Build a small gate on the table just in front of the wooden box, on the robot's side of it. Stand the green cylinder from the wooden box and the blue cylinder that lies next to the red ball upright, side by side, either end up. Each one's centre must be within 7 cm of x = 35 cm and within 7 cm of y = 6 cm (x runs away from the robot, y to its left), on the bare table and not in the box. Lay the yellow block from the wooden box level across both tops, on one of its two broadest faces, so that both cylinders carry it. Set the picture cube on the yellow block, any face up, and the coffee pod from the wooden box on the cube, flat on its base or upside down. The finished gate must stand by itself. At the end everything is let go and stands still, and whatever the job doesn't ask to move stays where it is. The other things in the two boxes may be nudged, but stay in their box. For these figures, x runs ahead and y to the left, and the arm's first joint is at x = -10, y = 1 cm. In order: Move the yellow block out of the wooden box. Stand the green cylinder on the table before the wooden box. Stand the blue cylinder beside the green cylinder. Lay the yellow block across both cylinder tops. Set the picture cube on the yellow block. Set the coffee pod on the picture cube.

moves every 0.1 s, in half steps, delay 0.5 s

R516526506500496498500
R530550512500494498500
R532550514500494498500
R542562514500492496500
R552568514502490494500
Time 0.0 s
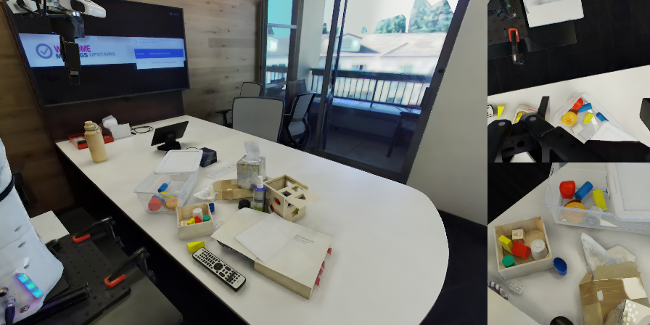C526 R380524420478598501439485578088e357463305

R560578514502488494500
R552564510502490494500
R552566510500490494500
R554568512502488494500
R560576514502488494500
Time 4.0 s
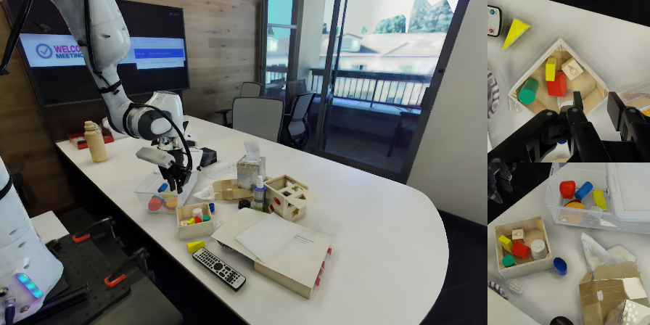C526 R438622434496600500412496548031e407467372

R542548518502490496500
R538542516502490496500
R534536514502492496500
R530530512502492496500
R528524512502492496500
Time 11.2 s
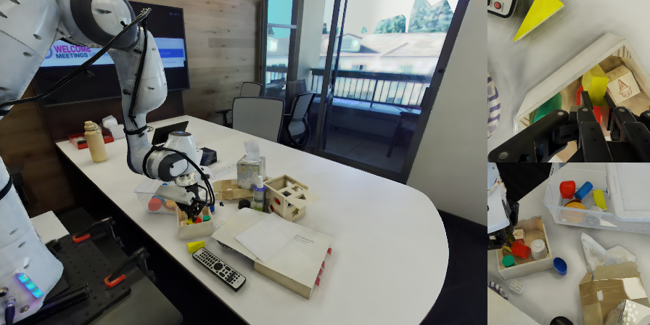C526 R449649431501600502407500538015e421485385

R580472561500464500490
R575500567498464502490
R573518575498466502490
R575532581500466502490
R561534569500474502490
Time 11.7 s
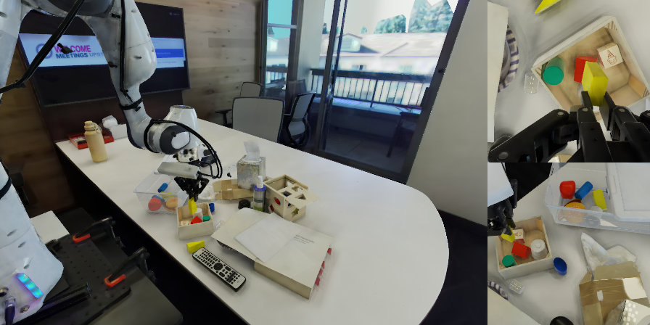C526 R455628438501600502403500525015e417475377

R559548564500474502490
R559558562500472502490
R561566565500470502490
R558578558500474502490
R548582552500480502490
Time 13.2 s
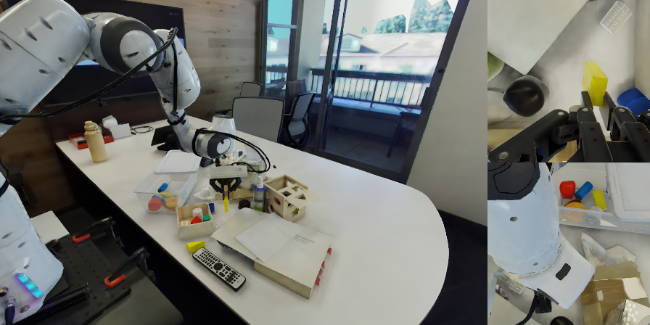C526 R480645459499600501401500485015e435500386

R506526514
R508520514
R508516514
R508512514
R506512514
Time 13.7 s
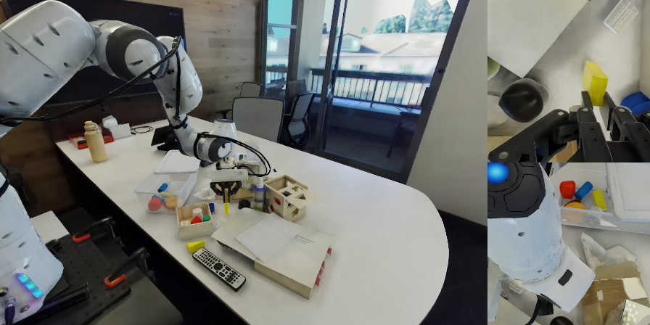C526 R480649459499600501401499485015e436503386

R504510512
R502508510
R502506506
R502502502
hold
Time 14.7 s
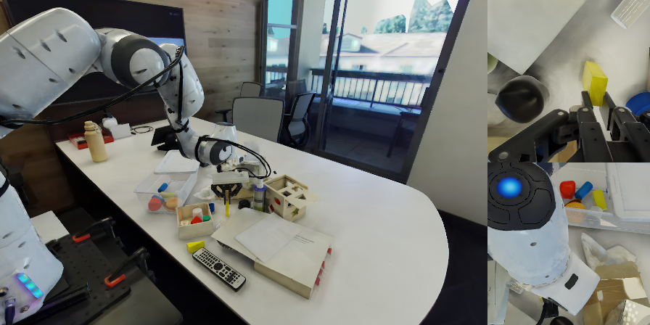C526 R481652461499600501401499483015e436506388

hold
R500502500
R502506502
R500510500
R500512500
R500510500
R500508500
R500506500500500500519
R500504500500500500519
R500504500500500500519
R500504502500500500511
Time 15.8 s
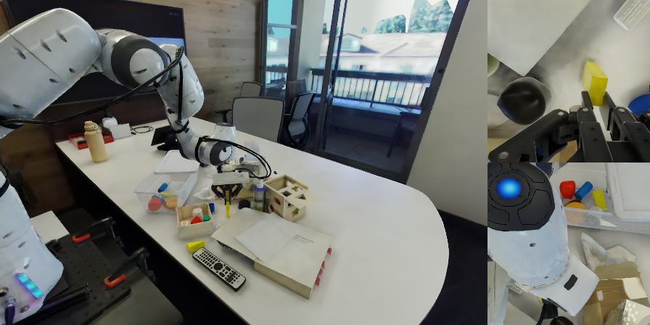C526 R481652460500600501401500483015e436507388

R500502502
hold
R494470492500496500500
R486440482
R472424470500478500500
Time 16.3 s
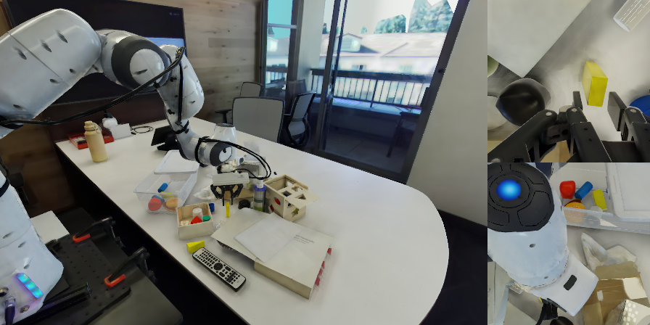C526 R481653460500600501401500483034e436507388

R458414456500464502500
R446428446500452502500
R440444440500448504500
R439460435500446504500
R439470437500444504500
R439474437500444504500
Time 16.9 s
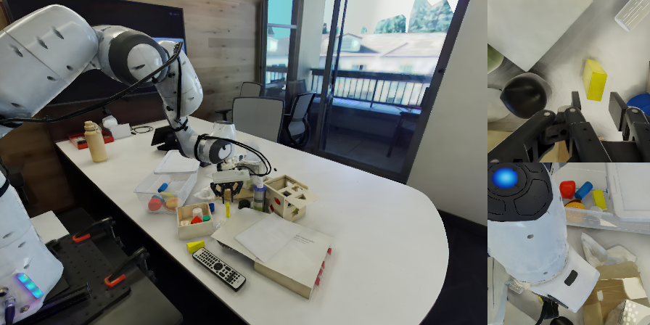C526 R480648460501600501403501475034e435503387

R437474437500444502500
R439476437500444502500
R438476439500444502500
R438482439502444502500
R444486444502448502500
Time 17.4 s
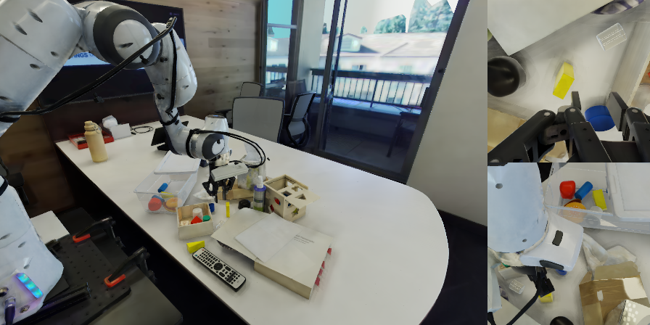C526 R473643452500600501416500446034e435495381

R454486454502460502500
R460488460500470502500
R466490468500476502500
R470490472502480502500
R474490474502482502500
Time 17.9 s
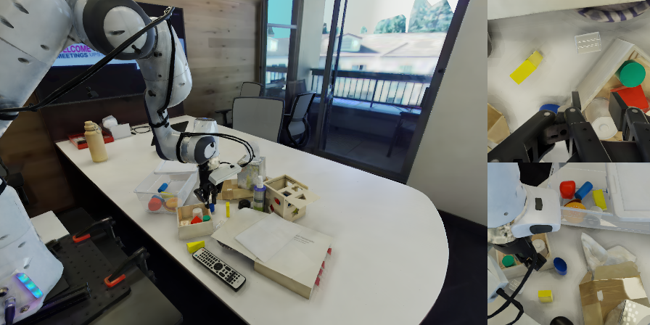C526 R464644443500600500443500418034e435490377

R478490474502484502500
R480492474502486502500
R480492476502486502500
R480492478500488500500
R484490480500492500500
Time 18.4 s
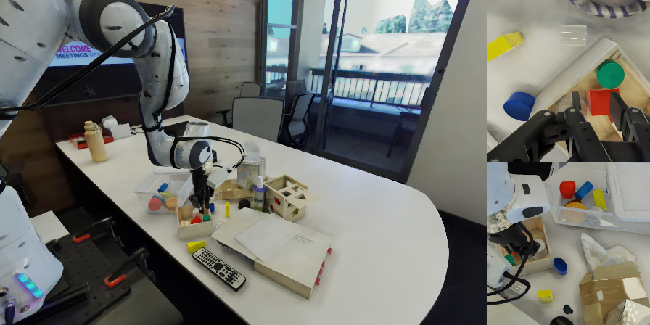C526 R459646439499600500457500410034e435490376

R488488484
R492488486
R494486488
R494486488
R494486488
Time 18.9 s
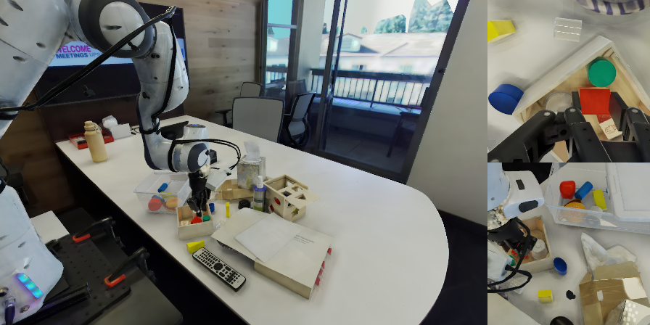C526 R457647437499600500464499407034e435490375

R496486488
R498490492
R498494496
hold
hold
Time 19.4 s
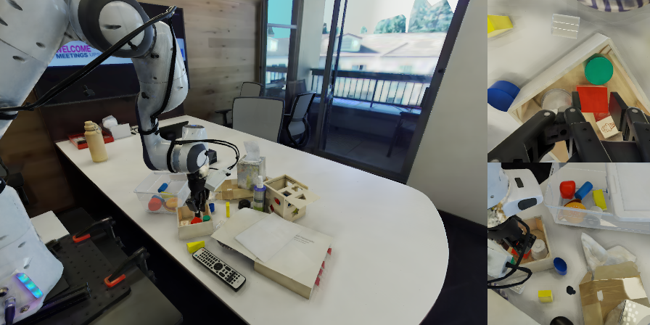C526 R456647436499600500465499406034e435489375

R498502504
R500502504
R500502504
R500502504
R500502504
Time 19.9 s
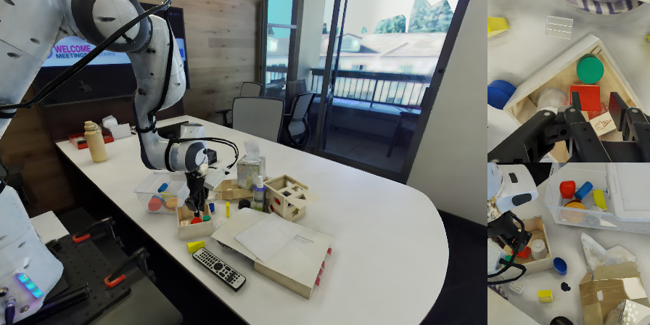C526 R456645435499600500465500406034e435487374

R500504502
R502504502
R502504502
R504518504
R508530506
R510536508
R516538506
R522536504
R524534502
R522528502
R520526500
R520524498
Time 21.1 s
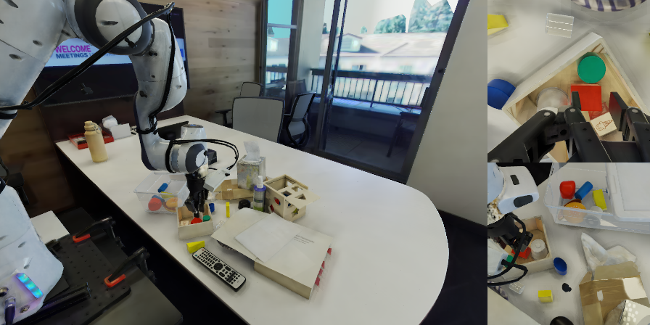C526 R456648435498600500465499406034e436489374

R522522496
R522522496
R518518498
R514516500
R510514502
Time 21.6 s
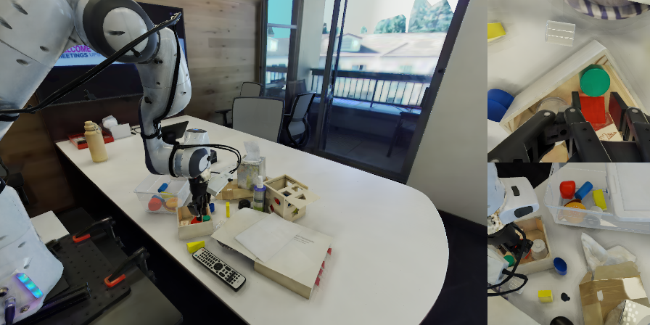C526 R458651435498600500464499407034e437492375

R510512502
R510512502
R508510502
R506508502
R502506502
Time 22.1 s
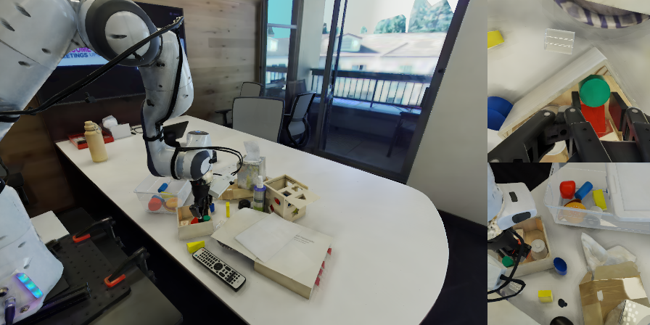C526 R460652434498600500464499407034e438493375

hold
hold
hold
hold
hold
hold
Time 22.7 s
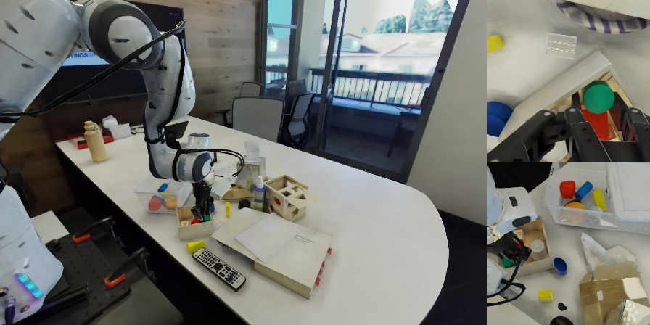C526 R461654434499600500465500406034e439495375

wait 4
R500496498500500500466
R500496498500500500466
R500496498500500500469
R500496498500500500473
R500496498500500500473
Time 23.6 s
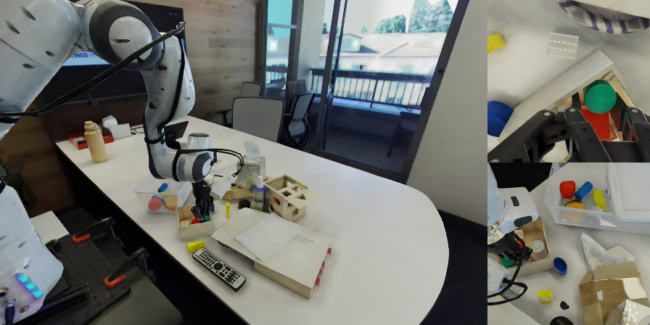C526 R461654434499600500465500406034e439495376

R500496498500500500473
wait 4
R488470490
R478442484
R470404484
R464374484
R438374471498494502490
R414384457496486502490
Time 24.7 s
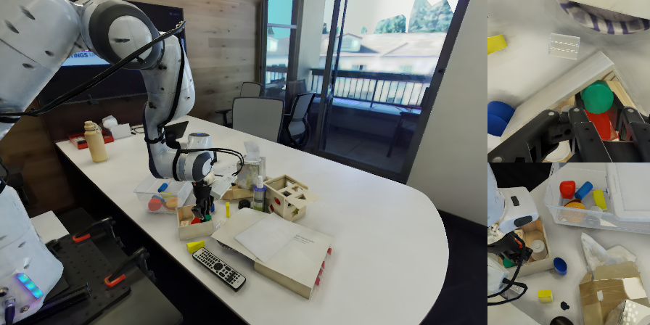C526 R461653434499600500465500406028e438492375

R396420445494480504490
R388450441494476504490
R396470445494478504490
R400484451496478502490
R404492461500478500490
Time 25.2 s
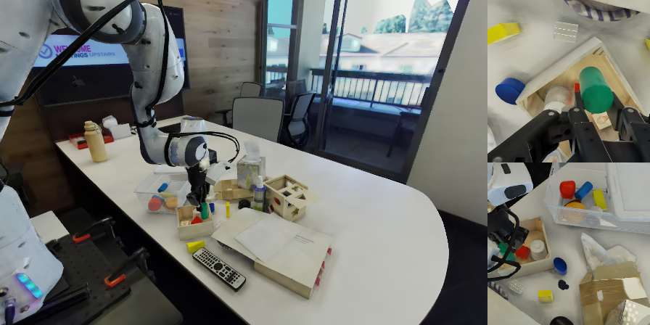C526 R455636435500600503467503406028e432481369

R410496467500478500490
R420512471500480498490
R430528473500484498490
R458544484500490498490
R480554494
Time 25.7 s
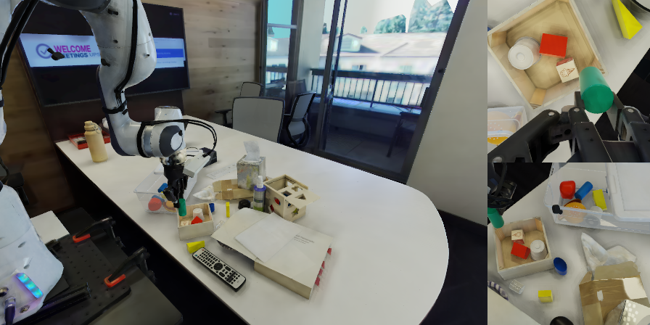C526 R436630426498600500480500402028e422472365

R498564504
R506574510
R510578516
R510576518
R508570518
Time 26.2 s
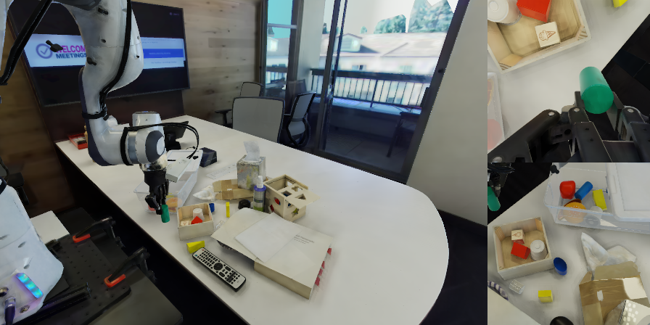C526 R425634421500600499491499400028e419472369

R508560518
R508552516
R508546516
R508540514
R506538512
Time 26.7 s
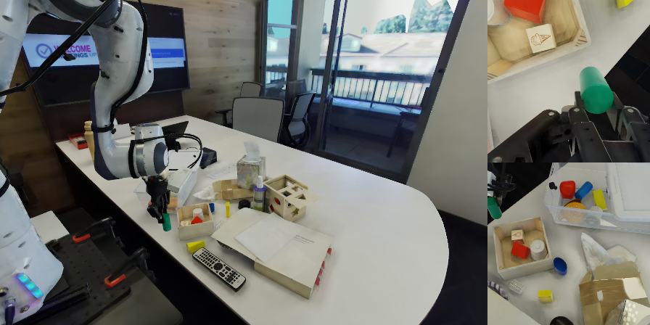C526 R426643420499600499491499400028e422478377

R506538512
R504536510
R502532510
R502526510
R500522510
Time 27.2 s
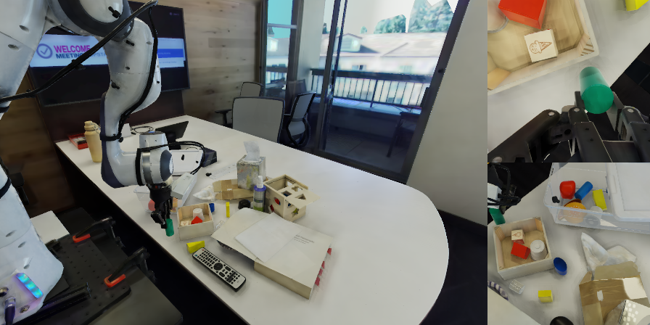C526 R428648421499600499491499400028e423482381

R500518510
R500518510
R500518510
R500516508
R500512506
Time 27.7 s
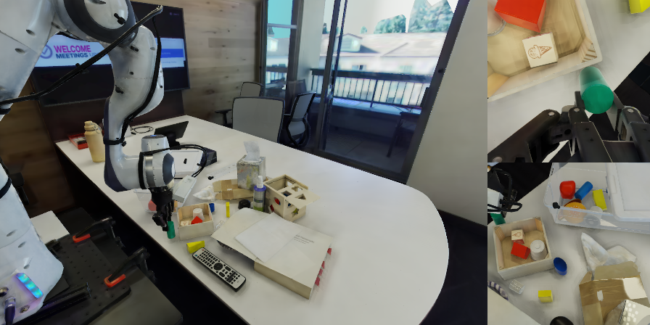C526 R428651421499600499491499400028e424485383

R500506502
hold
hold
hold
hold
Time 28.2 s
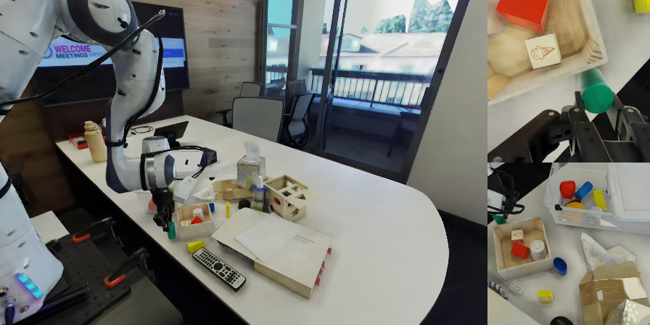C526 R428653422499600499490499400028e425487384

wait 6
R502500502
R502504504
R502506502
R502508502
R502508500
R500508500
R500508500500500500517
R498508500500500500517
R498508500500500500517
R498506500500500500510
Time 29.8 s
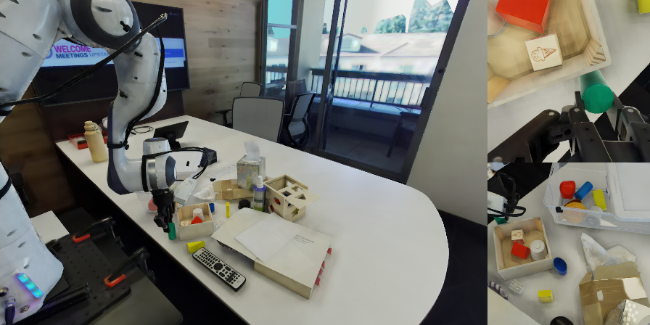C526 R428654422499600500490499400028e425488385

R498506500
R498506500
R494480494
R492454486
R480414500500512504500
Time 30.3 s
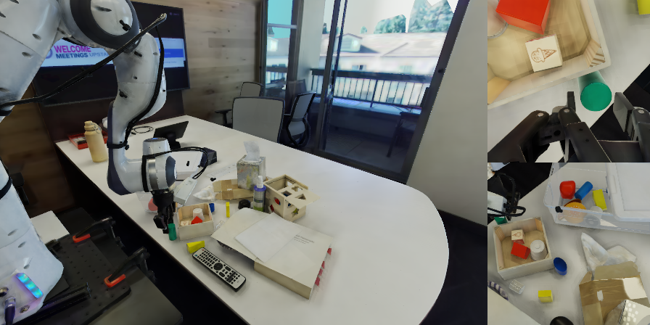C526 R429654422499600500490500400045e424488385

R470378512500524508500
R462368536496536510506
R456374550494540510506
R450404554492538510500
R446430552490534512500
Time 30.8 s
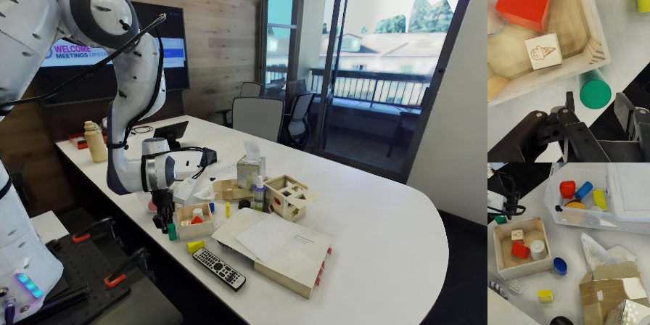C526 R427652423498600501489501401045e424485383

R448450550490534512500
R454460556492534512500
R455466562492534512500
R455470564492534512500
R451476570492534514500
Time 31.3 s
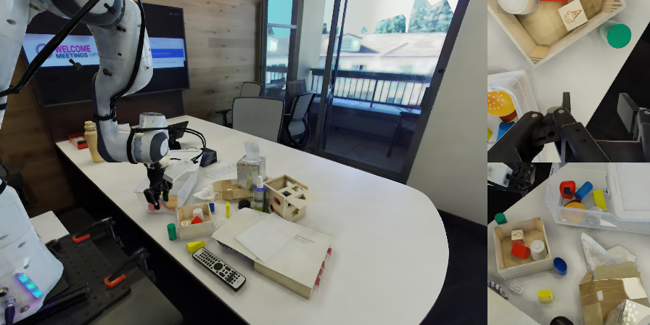C526 R418633437492600503464500407051e422476373

R445482576492534514500
R445486576492534516500
R447494580492534516500
R449500582492534516500
R453504580494530514500
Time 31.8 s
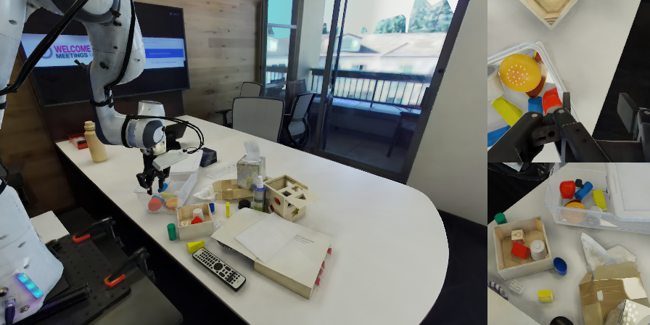C526 R411627450487599504445496417051e420475375

R463506564494524512500
R472512552492520512500
R480516540492518510500
R482516536492516510500
R482516530494514510500
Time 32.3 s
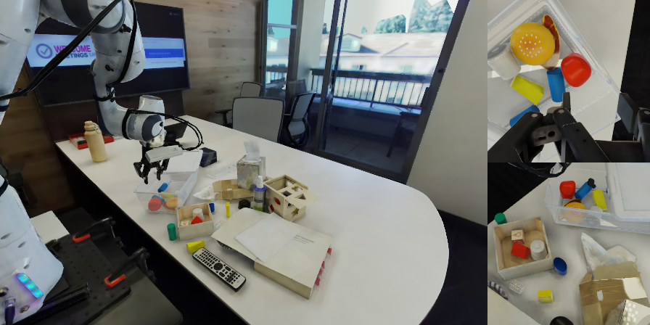C526 R402626465481598507429492430051e419479380

R484512524494512508500
R486510520494510508500
R488506518494510506500
R488504518494508506500
R488504518496508506500
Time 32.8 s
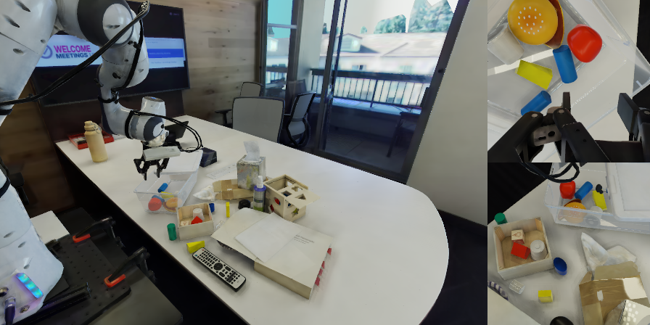C526 R398628473478597509422488438051e419483386

R488502514496506506500
R490500508496504504500
R492498504496504504500
R494496502496502504500
R494496502
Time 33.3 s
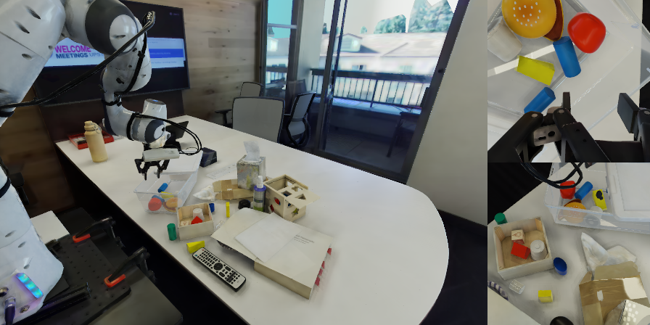C526 R397630477477597509418486444051e419487389

R494496500
R494496500
R496498498
hold
hold
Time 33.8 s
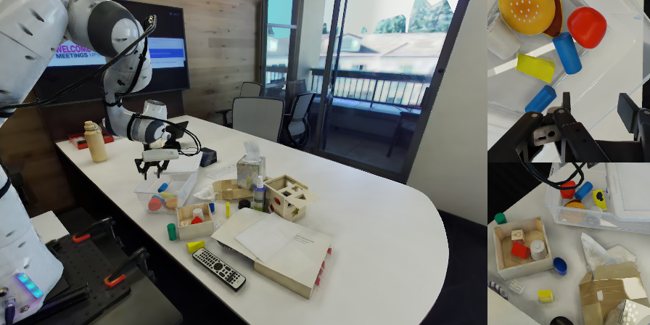C526 R396631479476597510417485446051e419488390

hold
hold
hold
hold
R504520502
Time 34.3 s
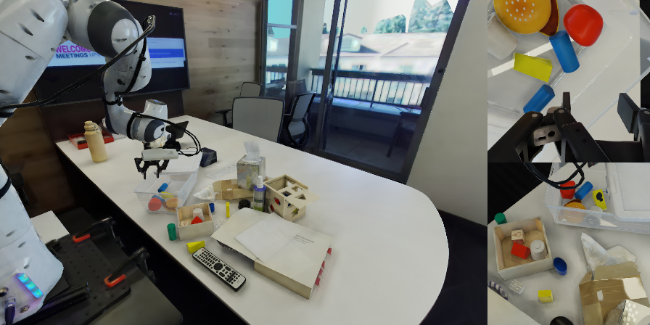C526 R395631479475596508417483447051e419488390

R506540504
R508560504
R508576506
R508582510
R508584514
R508582516506500498500
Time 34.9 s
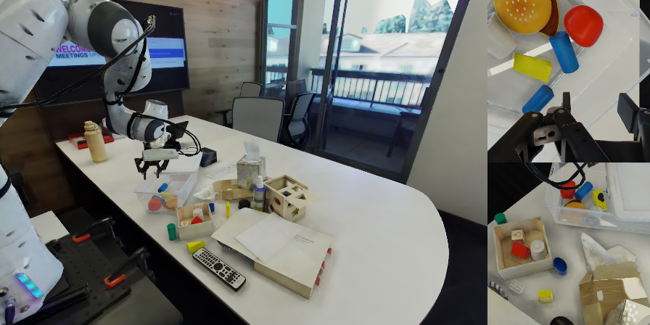C526 R395631478475596508418483446051e419489391

R510580516506500496500
R508558516506500496500
R508552516506498496500
R508546516506498496500
R508538514506498496500
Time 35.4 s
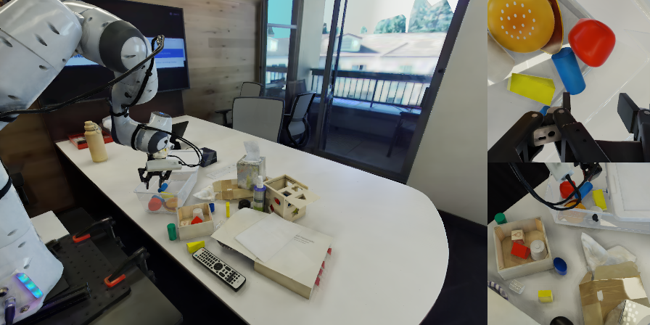C526 R397644477473596506418480447051e421496395

R508536514506498496500
R506534512506500496500
R506530512506500496500
R504524512506500496500
R504522510506498496500
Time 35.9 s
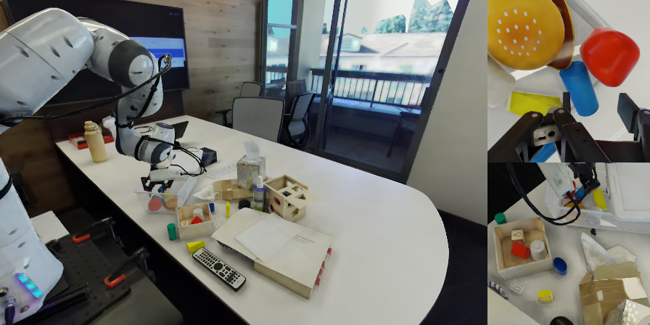C526 R398655477473596505418480447051e422505399

R504522508506498496500
R506524508506498496500
R506524506506498496500
R504520506506498496500
R504514506506498494500
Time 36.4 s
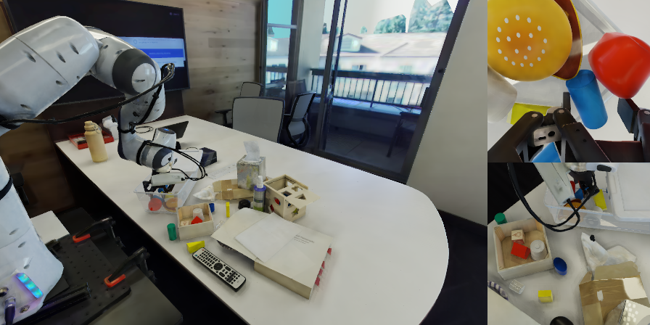C526 R398659478473596506418480447051e422509400

R504510506506500494500
R504508506506500494500
R504506506504500496500
R504506506
R502506504
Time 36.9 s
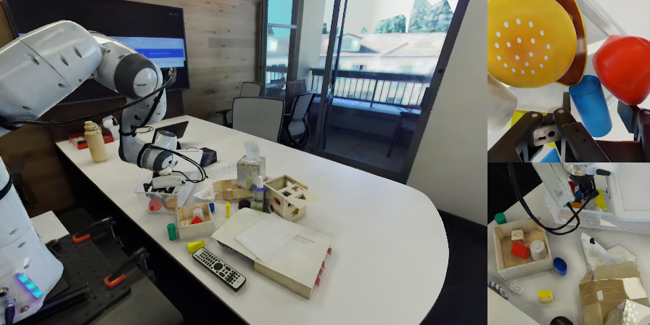C526 R398661478473596506418480447051e423511401

R500504504
hold
hold
hold
hold
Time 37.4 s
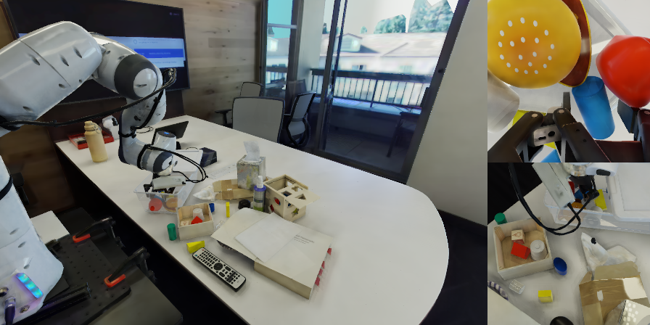C526 R399662478474596507418482445051e422511401

hold
R500500500500500500460
R500500500500500500460
R500500498500500500460
R498502496500500500462
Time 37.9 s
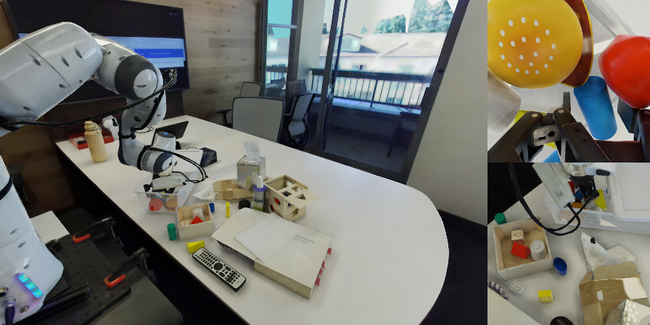C526 R399662478475596508418483446051e422512401

R498502496500500500471
R498502496500500500471
R498502496500500500471
R498502496
R498502496
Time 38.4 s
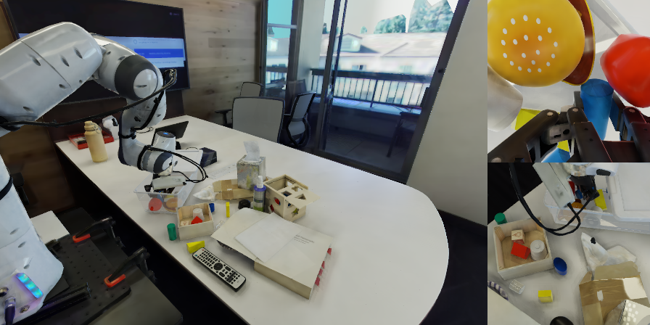C526 R399662479475596508417483446030e422511401

R498502496
R498502496
R500472488
R502442480
R506400480
R512360484
R516332486
R518322480
R522344458488492490490
R525372438482484478490
R525402422478478468490
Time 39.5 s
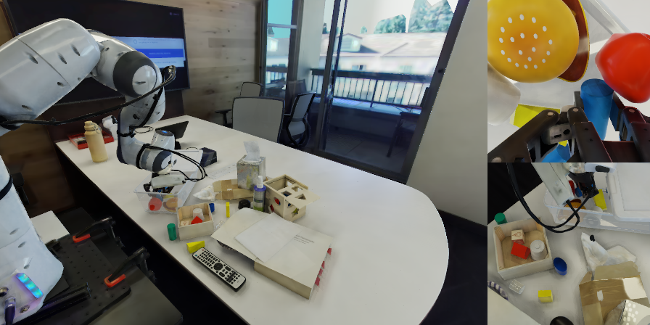C526 R399658479475596509417484446030e422508400

R527420416476474460490
R533434412476474456490
R537438410476474456490
R541444410476474456490
R543448408476474454490
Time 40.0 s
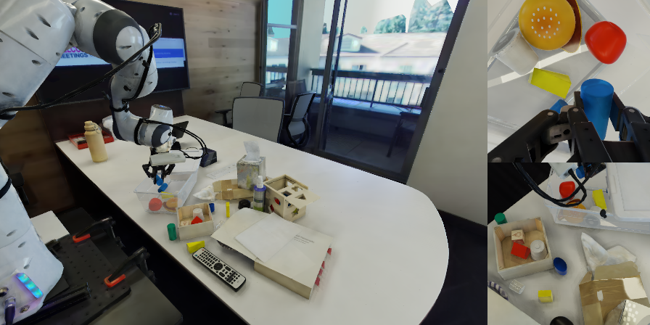C526 R403634476482598505420488442030e418489391

R545454408476476454490
R545458408476476454490
R545464408478476456490
R547470406478476456490
R547474404478476456490
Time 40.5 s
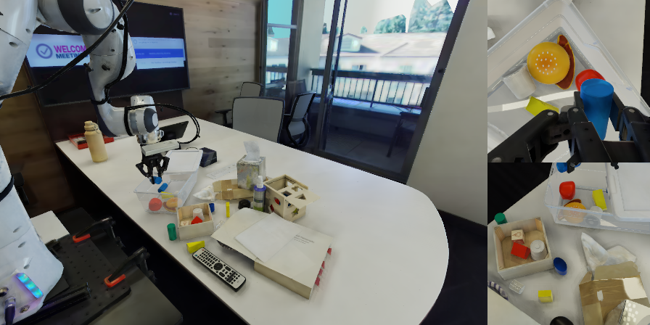C526 R407628465506599492429499430030e406479389

R547476402478476456490
R545478406478476454490
R543480410478474454490
R539484420480474454490
R535490428480476456490
